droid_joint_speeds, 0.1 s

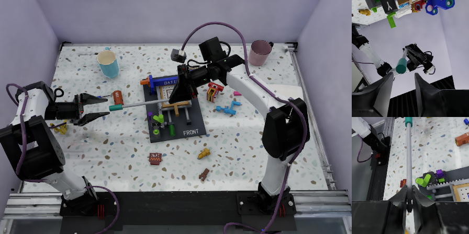R joints 27 107 93 -39 -67 -25, 301 24 220, -22 93 -31, 90 7 -43, 10. L joints 23 94 66 -77 65 -53, 275 243 207, 26 -88 -40, 94 13 32, 37. Camera -168 10 949, 48 0 -88, -1 -100 0

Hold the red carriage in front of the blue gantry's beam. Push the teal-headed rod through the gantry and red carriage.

[0.00, 0.00, 0.00, 0.00, 0.00, 0.00, 1.00, -0.04, -0.07, -0.09, 0.21, 0.03, -0.21, 0.56]
